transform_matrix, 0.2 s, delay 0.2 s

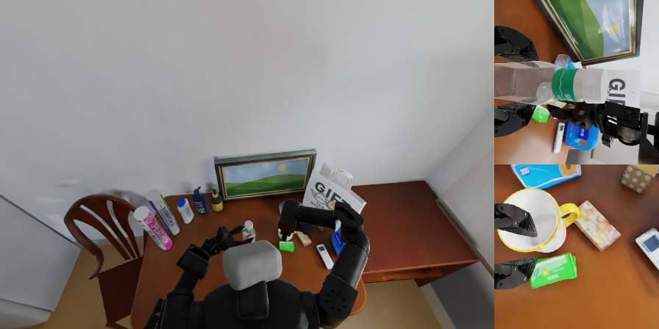R 427 -218 74, 12 -5 -99, -91 40 -13, 34. L 403 -15 190, 40 -85 -35, -90 -43 0, 50. Camera -98 2 1296, 67 -3 -74, -7 -100 -3
right matrix: -0.401 -0.908 0.121 0.427 -0.916 0.398 -0.045 -0.218 -0.007 -0.129 -0.992 0.074; gripper: 0.034
left matrix: 0.147 -0.905 0.399 0.403 -0.317 -0.426 -0.848 -0.015 0.937 -0.002 -0.349 0.190; gripper: 0.050

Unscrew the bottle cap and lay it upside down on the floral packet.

right matrix: -0.413 -0.888 0.201 0.412 -0.903 0.428 0.036 -0.202 -0.118 -0.166 -0.979 0.126
left matrix: 0.147 -0.905 0.399 0.403 -0.318 -0.426 -0.847 -0.015 0.937 -0.002 -0.350 0.190; gripper: 0.011
